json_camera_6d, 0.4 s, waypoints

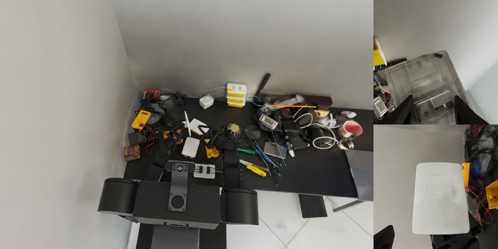R 73 38 1138, -79 -47 40, 14 50 86, 96. L -19 5 1174, 59 -81 2, -12 -12 -99, 41. Camera 1221, 1 -53 -85
{"right": {"position": [0.073, 0.038, 1.138], "rotation": [0.602, -0.727, 0.330, 0.136, 0.500, 0.855], "gripper": 0.096}, "left": {"position": [-0.019, 0.005, 1.174], "rotation": [-0.798, -0.578, 0.170, -0.123, -0.120, -0.985], "gripper": 0.041}}

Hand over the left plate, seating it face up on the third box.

{"right": {"position": [0.075, 0.038, 1.136], "rotation": [0.603, -0.728, 0.326, 0.134, 0.496, 0.858], "gripper": 0.097}, "left": {"position": [-0.022, 0.004, 1.176], "rotation": [-0.806, -0.564, 0.178, -0.130, -0.124, -0.984], "gripper": 0.026}}
